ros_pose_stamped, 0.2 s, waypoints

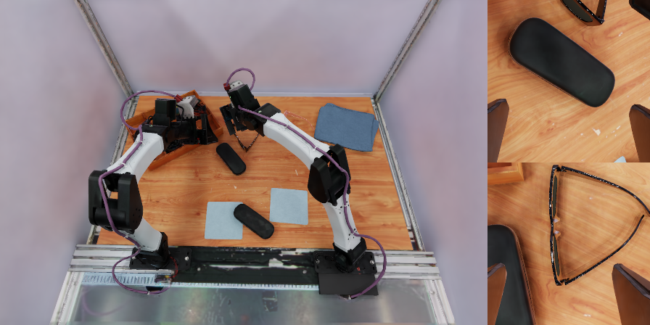R 457 48 171, 68 29 -67, 45 -89 8, 74. L 390 169 164, 55 -58 -61, -34 -82 47, 84. Camera -166 12 957, 50 2 -87, 2 -100 -1
right_pose: {position: {x: 0.4571, y: 0.0482, z: 0.1709}, orientation: {x: -0.886, y: -0.228, z: -0.399, w: 0.060}}
right_gripper: {position: 0.0735}
left_pose: {position: {x: 0.3898, y: 0.1687, z: 0.1640}, orientation: {x: 0.892, y: -0.079, z: 0.334, w: 0.293}}
left_gripper: {position: 0.0841}

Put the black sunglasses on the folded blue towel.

right_pose: {position: {x: 0.4576, y: 0.0620, z: 0.1771}, orientation: {x: -0.886, y: -0.225, z: -0.399, w: 0.065}}
right_gripper: {position: 0.0731}
left_pose: {position: {x: 0.3910, y: 0.1683, z: 0.1662}, orientation: {x: 0.891, y: -0.078, z: 0.336, w: 0.295}}
left_gripper: {position: 0.0829}
